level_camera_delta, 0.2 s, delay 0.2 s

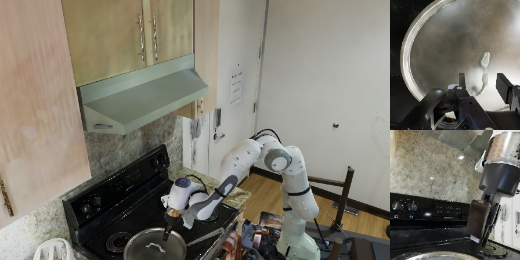R -140 1125 1148, -26 97 5, -19 0 -98, 44. Camera 1340, 0 43 90, 100 0 0

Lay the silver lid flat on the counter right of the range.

R448515487500512499501
